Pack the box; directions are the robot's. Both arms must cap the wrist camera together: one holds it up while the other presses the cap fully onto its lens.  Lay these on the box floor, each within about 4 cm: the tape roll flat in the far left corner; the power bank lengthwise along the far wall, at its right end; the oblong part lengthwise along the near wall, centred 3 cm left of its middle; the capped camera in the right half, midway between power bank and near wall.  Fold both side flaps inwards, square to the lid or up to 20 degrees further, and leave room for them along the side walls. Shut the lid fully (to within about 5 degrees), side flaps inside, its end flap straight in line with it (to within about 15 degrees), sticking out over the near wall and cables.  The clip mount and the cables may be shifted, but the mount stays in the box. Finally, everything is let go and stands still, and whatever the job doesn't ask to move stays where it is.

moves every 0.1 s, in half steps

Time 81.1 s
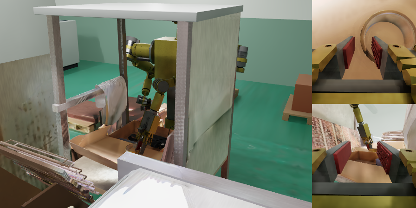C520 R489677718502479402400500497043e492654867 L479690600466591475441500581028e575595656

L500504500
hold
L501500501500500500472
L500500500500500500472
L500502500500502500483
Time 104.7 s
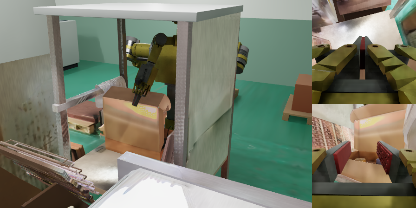C520 R490677718502479402400500497043e492654867 L474631611463586465428498570000e578555668

L513526526
L521512535500500497500
L526508542502502496500
L527504549504502496500e525472501
L529502552504500496500
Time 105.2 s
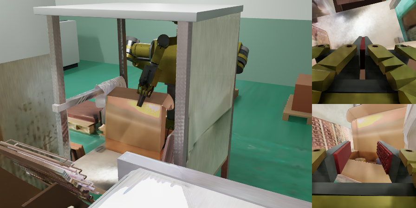C520 R490677718502479402400500497043e492654867 L479634620465588467428498569000e583549668

L529506558504500496500
L531510562506502495500
L529516563509502492500
L529520560509500489500
L526526560509500489500
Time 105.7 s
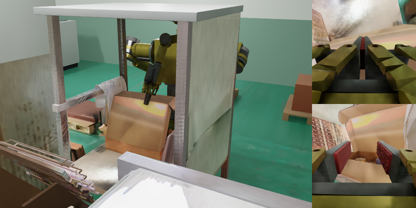C520 R490677718502479402400500497043e492654867 L488639638472592474427498569000e587543671

L525530562510502490500
L522536559510502490500
L522540556512500489500e484500515
L521546554512502489500e478504515
L518548549510502488500
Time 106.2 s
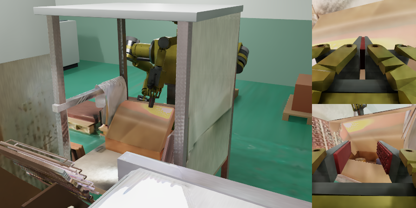C520 R490677718502479402400500497043e492654867 L494649654482597484428498569000e584543674

L518552546510500488500
L517556544512500489500
L510542531509502492500
L506528521504502496500
L502514511
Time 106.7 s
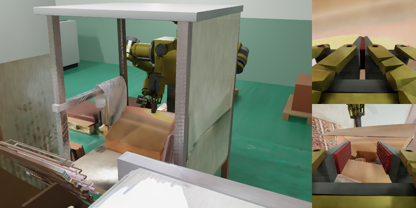C520 R490677718502479402400500497043e492654867 L497660661489599490428499569000e579548673

L500504503
hold
hold
hold
R495500491501500501460
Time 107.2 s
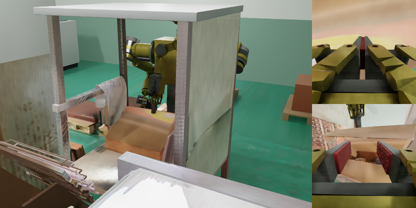C520 R489678718502480402400500497038e492655866 L497660662489599490428499569000e579548673

R491500481500502500460
R483502464500506500468
R473502451499508501488e471540472
R472502447499506501500e461546470
R476504445500504500500
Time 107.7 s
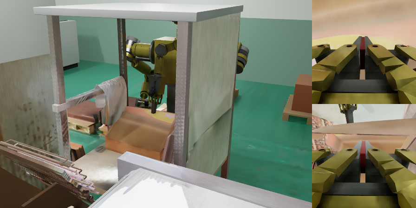C520 R484679707498480402400499503000e488662860 L497660662489599490428499569000e579548673

R472502444500508500500
R472500444497508500500
R485482473e478520485
R499466499e470508517
R508458512
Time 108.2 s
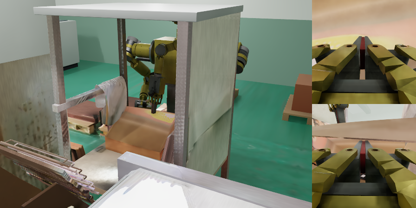C520 R480675699494479402400500507000e486666855 L497660662489599490428499569000e579548673

R508454517
R505454514
R503456509
R499460501e483500514
R496466498e480506508
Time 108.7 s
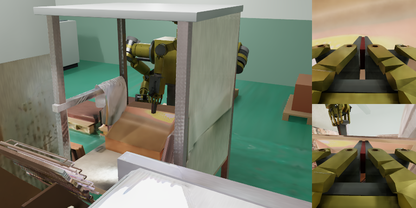C520 R480663701493479402400500507000e485664860 L497660662489599490428499569000e579548673

R496478498500502500500
R493490498
R487524512500506500500
R482554525500512500500
R478546523501510499500
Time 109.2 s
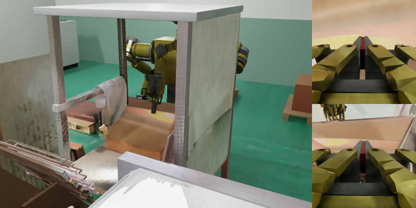C520 R477667704488479403401499513000e488662861 L497660662489599490428499569000e579548673

R474526522e490496512
R477510519e477500516
R480502516
R480500516
R480500516
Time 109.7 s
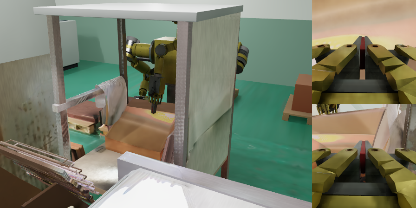C520 R471670709487479403401500514000e485661864 L497660662489599490428499569000e579548673

R480500516
R480500516
R502508523
R525514526500498500500
R530530543501488501500
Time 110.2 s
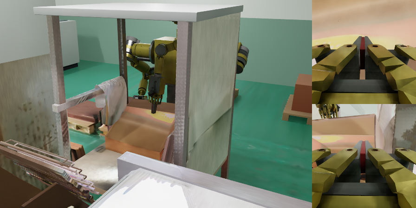C520 R471671715488479403401500512000e483658868 L497660662489599490428499569000e579548673

R529544560501478501500
R522538547500482500500
R516526532500488500500e485492514
R508512514e504492507
hold
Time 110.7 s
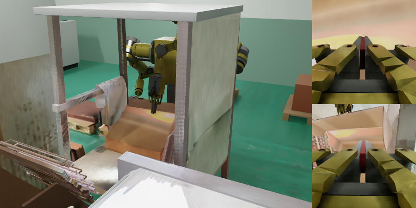C520 R475678724500479402400500500000e475657874 L497660662489599490428499569000e579548673

hold
hold
L501508504501500499500
L501516510502498496500
L501534516503498494500
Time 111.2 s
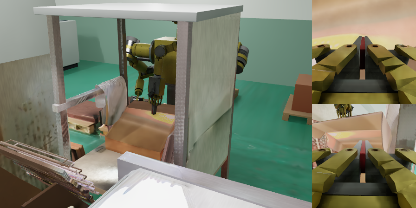C520 R475678724500479402400500500000e475657874 L497664664491599492428499569000e577550673

L504546521506500495500
L506550521507500493500
L505548517506500495500
L505544514
L505540511502500496500
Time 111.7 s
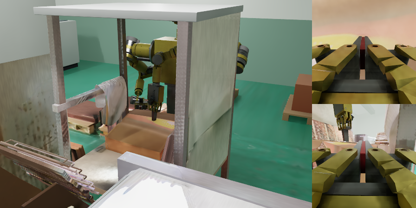C520 R475678724500479402400500500000e475657874 L498676669495600497428499569000e573557672

L505534509e491532487
L504532507e496530481
L501524504
L501520504501500499500
L501520504
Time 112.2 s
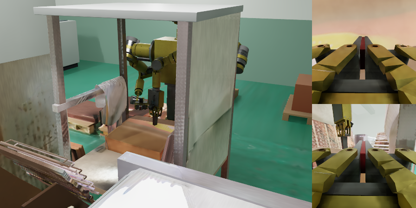C520 R475678724500479402400500500000e475657874 L499683671497600497428500569000e571562670

L501518504
L501512501
L500508500e502516487
Le503514489
hold
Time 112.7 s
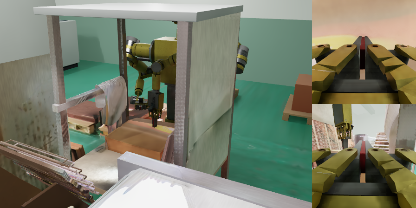C520 R475678724500479402400500500000e475657874 L499685670497600497427500569000e571565669

hold
hold
R499500501500500500540 L500488500
R498500504500500500540 L500478500
R498500510500500500540 L500454503501500499540
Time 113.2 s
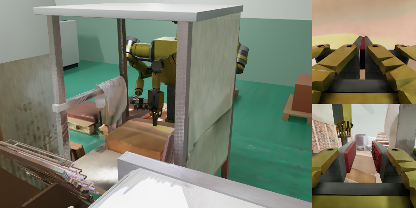C520 R475678725500479402400500500033e475656874 L500682671498600497427500569003e572563669

R497500517500500500540 L503432506500500500540
R497500517500500500540 L504416513500500503540
R497502517500500500531e511486509 L509406519501500501540
R497502511501500501515e514488506 L507430516500500500540
R497500506 L503456509499500501532e508460526
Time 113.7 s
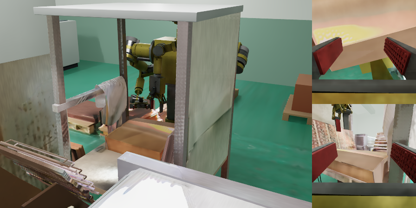C520 R475678729500479402400499500082e476654876 L501662675497600498427499569072e577553671

L501478504500500500516e504472521
L501494499500500500505
hold
hold
hold
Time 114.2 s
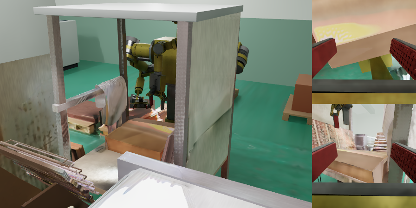C520 R475678729500479402400499500082e476653877 L502660675497600498428499569081e577550674

hold
hold
hold
hold
hold
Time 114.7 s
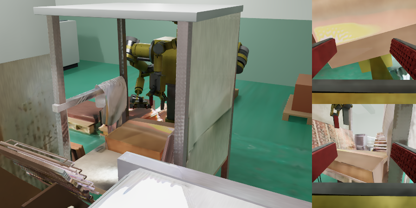C520 R475678729500479402400499500082e476653877 L502660675497600498428499569081e577550674

hold
hold
hold
hold
hold
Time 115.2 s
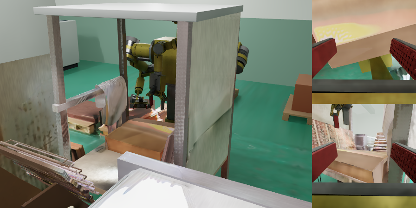C520 R475678729500479402400499500082e476653877 L502660675497600498428499569081e577550674

done
